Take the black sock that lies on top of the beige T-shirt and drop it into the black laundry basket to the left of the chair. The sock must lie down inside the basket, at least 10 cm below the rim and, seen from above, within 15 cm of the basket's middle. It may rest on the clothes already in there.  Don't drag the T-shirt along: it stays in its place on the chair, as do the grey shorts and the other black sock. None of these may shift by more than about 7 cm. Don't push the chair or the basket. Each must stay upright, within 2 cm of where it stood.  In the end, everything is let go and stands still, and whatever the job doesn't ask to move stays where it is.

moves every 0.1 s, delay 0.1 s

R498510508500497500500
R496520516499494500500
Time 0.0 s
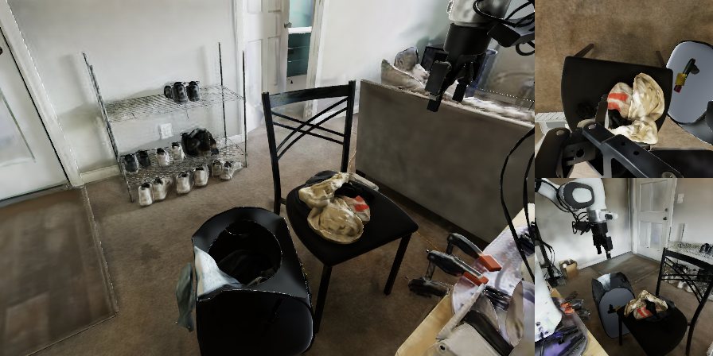C534 R598558404505600505415507449087e653456303

R494530526499490500500
R493538532499488500500
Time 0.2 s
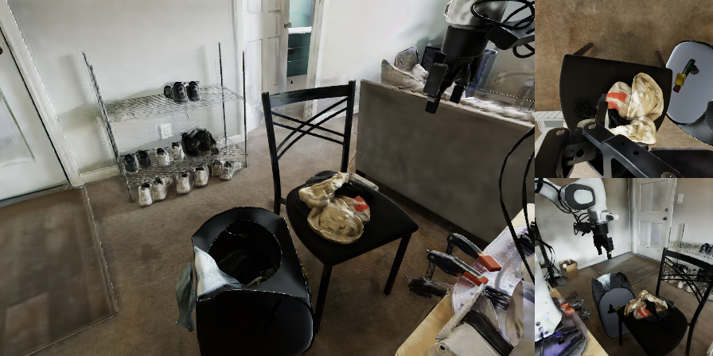C534 R597561407504600505417507445087e651454306

R494540535499488500500
R493540537499487500500
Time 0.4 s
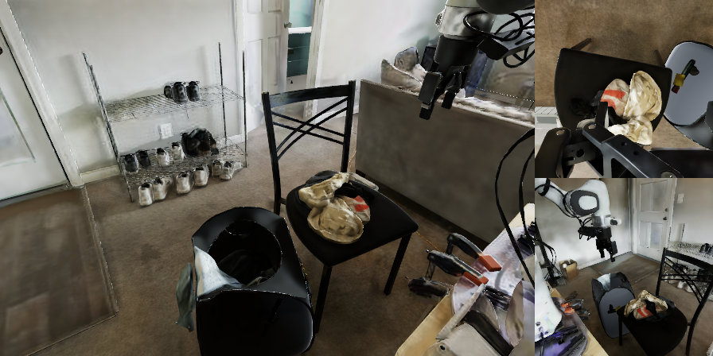C534 R596567410504600505420506441087e648452312

R491538539499487500500
R490536539499487500500
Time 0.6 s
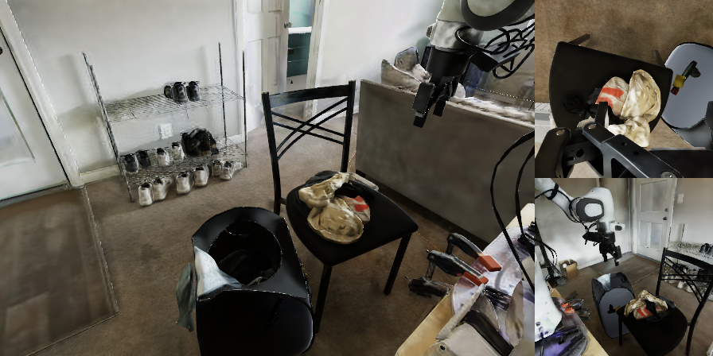C534 R596572415503600505423505436087e644450320

R489536539499487499500
R489537539499486499500
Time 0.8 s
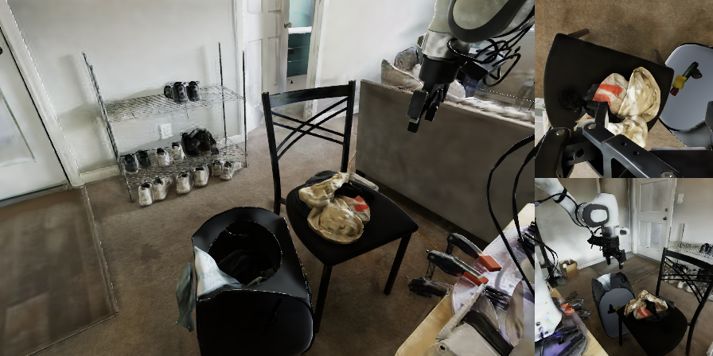C534 R595578419503600504427505432087e640450327

R489537539499487500500
R489538539499487500500
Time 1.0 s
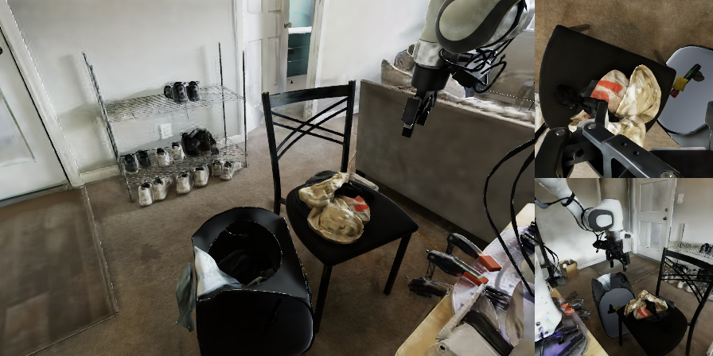C534 R594583424503600504432505427087e636450335

R488539539499487501500
R487538538499488501500
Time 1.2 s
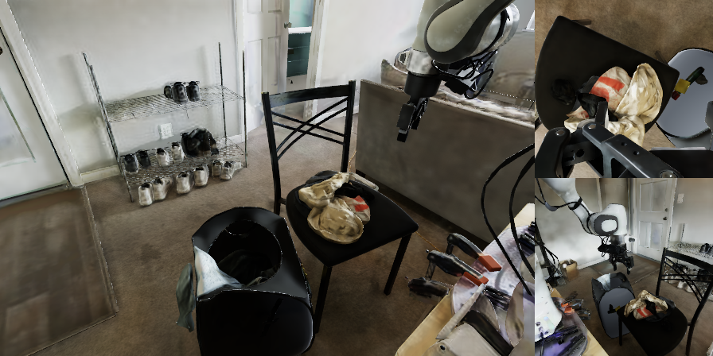C534 R593590430503600503438504422087e630451345

R487538539499488501500
R487539540499487501500
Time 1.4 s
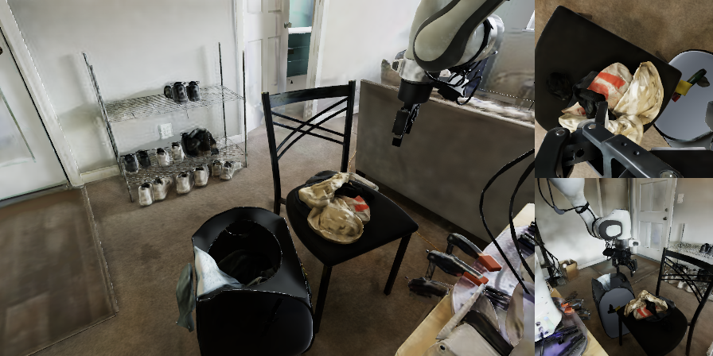C534 R592594433503600503442504419087e627452350

R488538539499488501500
R488539540500488501500
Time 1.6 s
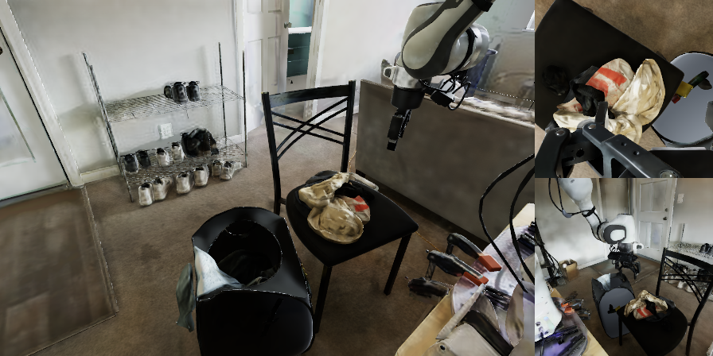C534 R591599437502600502447503415087e623455357

R489539541500488501500
R490538541500488501500
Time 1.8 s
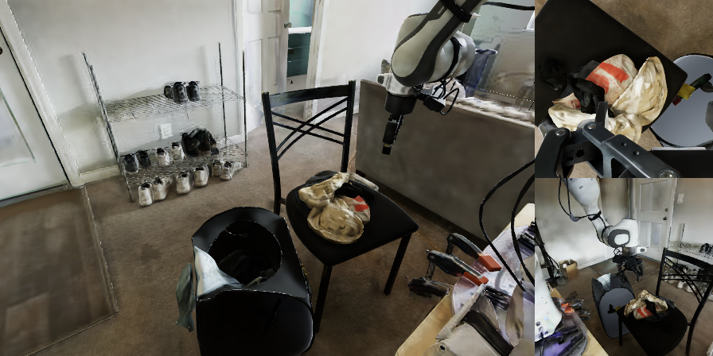C534 R590604442503600501452502412087e619458363

R490539541500488502500
R489539541500488502500
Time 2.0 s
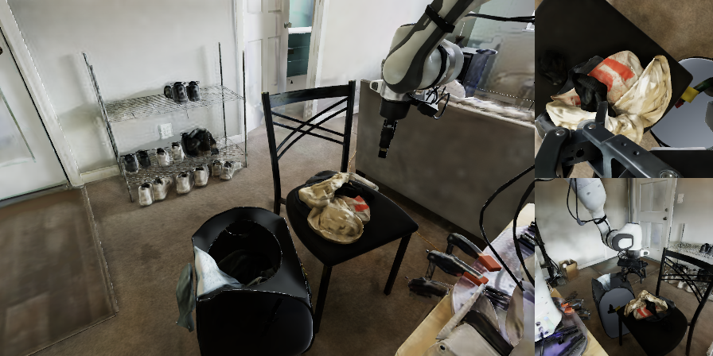C534 R589610446503600501458502409087e616462369

R488539540500488502500
R488539540500488502500
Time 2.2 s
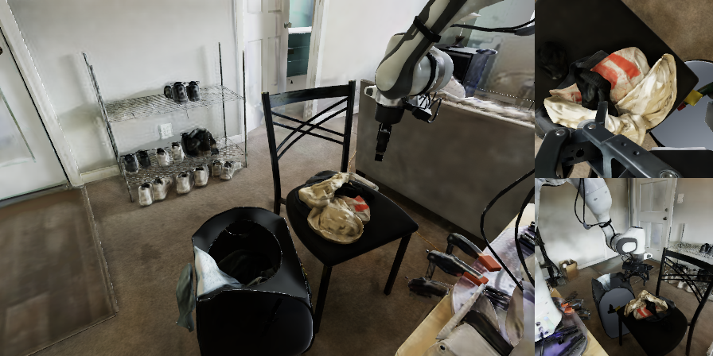C534 R588615451503600500463501407087e614466375

R487539540500488502500
R487538540500488503500
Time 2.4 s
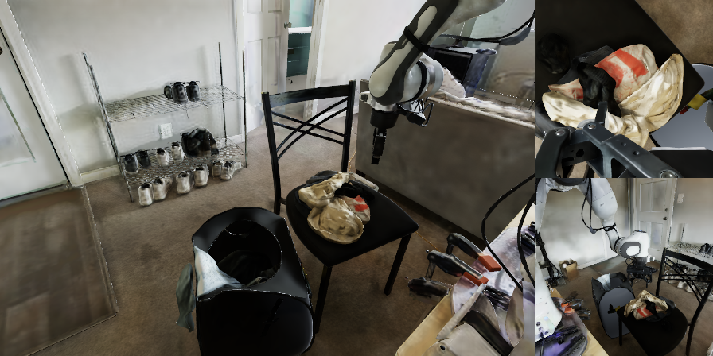C534 R587621455503600500469501405087e612471380

R487538540500490503500
R488536538500492503500
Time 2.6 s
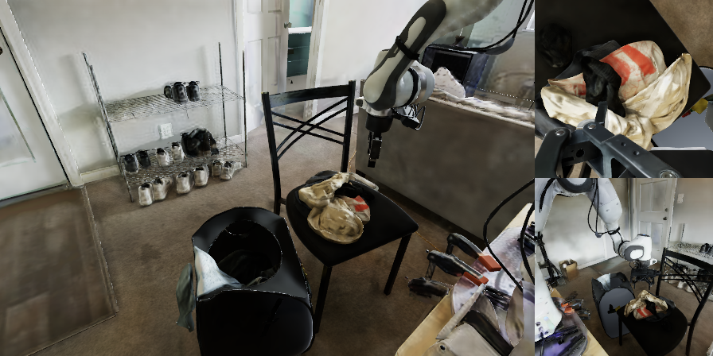C534 R586626460502600499474500403087e611476385

R489532534500493502500
R490526530500494502500
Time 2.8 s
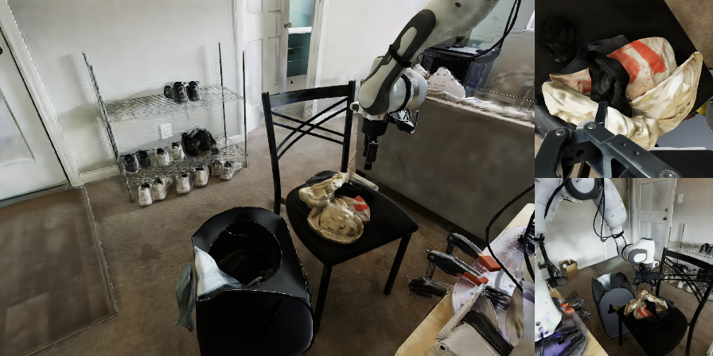C534 R585631464502600499478500403087e610481389

R491518523500496502500
R493514519500497502500
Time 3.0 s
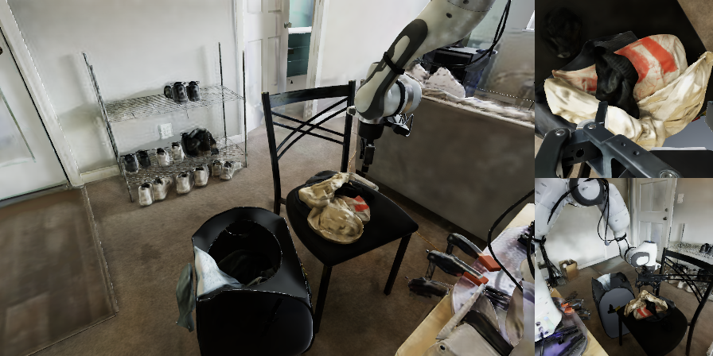C534 R584635467501600499480500402087e610485392

R494510516
R495508515
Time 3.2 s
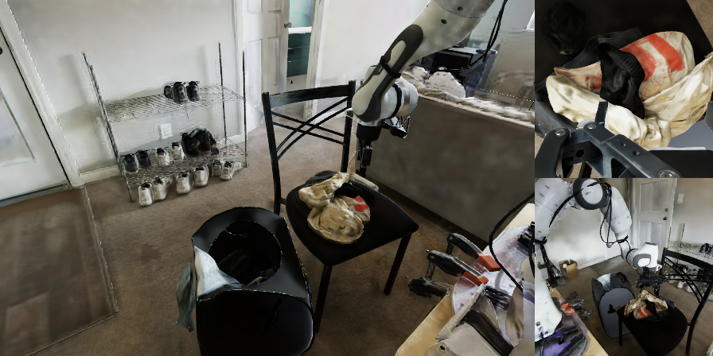C534 R584637470501600500481500402087e609488394

R495507513
R496507512
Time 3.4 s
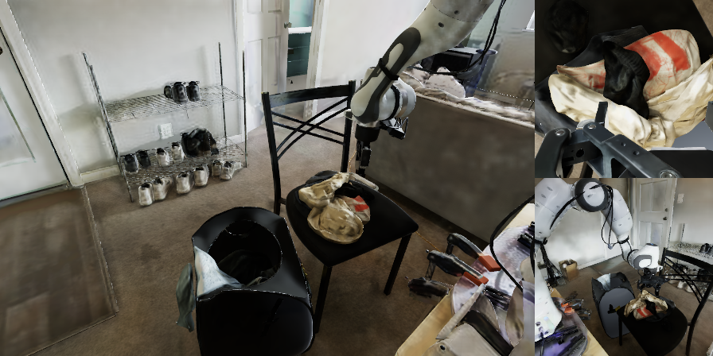C534 R583638471501600500481500402087e609489395

R496507511
R497507510
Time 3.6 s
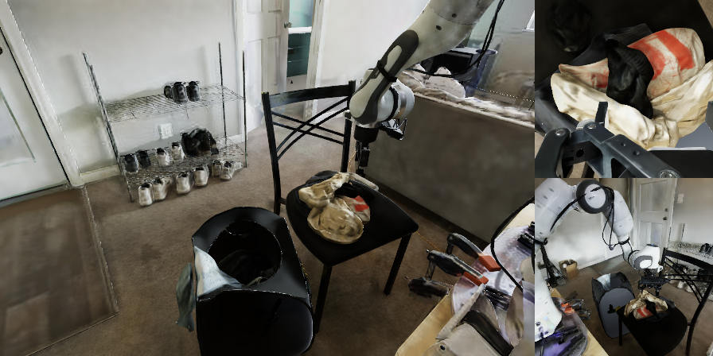C534 R583639472501600500481500402087e609490396

R497505509
R498503507
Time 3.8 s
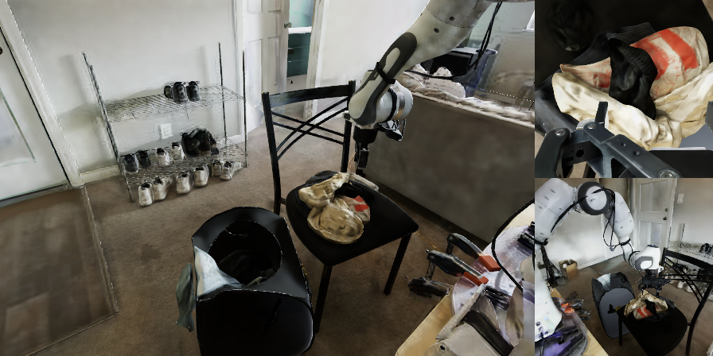C534 R583641473501600500481500402087e609492396

R498500505
R498499504
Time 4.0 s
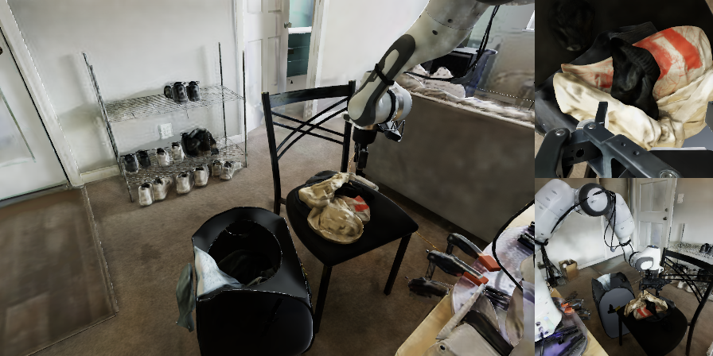C534 R583641473501600500481500402087e609492397

R498498503
R499498502
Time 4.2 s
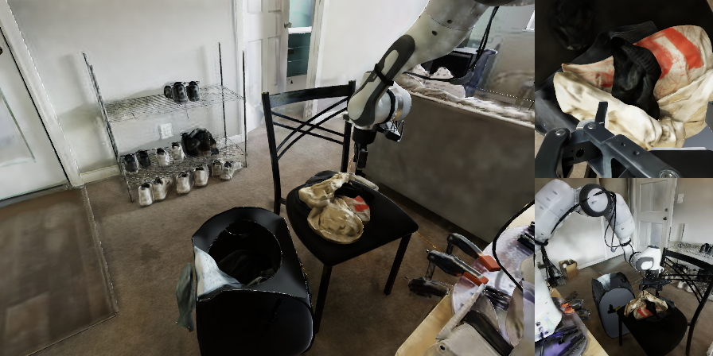C534 R582641474500600500481500402087e609493397

hold
hold
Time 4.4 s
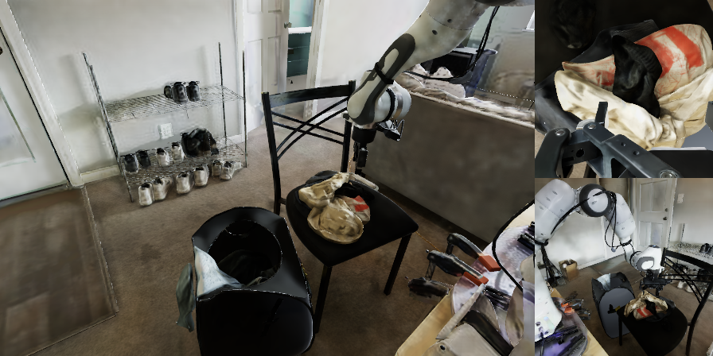C534 R582641474500600499482499402087e610493397

hold
hold
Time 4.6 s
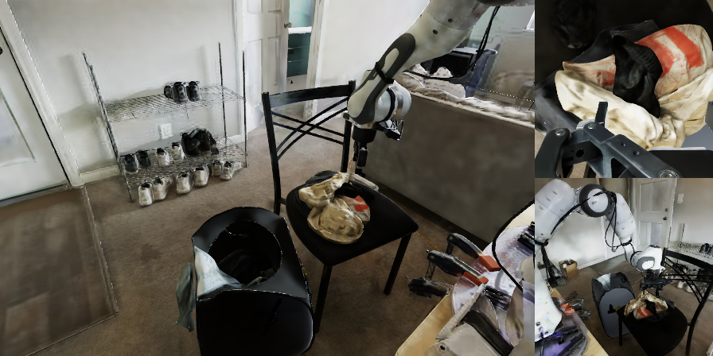C534 R582641474500600499482499402087e610493397

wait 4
R501511501
R502522502
R503535503
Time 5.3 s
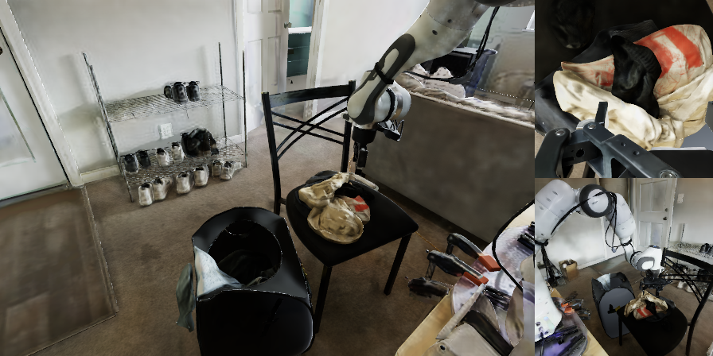C534 R583642474500600499482499402087e609494398

R504545506502500500500
R503550508
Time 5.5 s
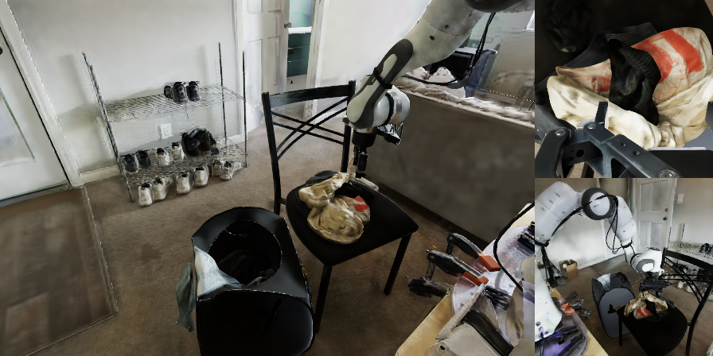C534 R583647473501600497482497402087e609498400

R501552509503499500500
R499547509503499500500
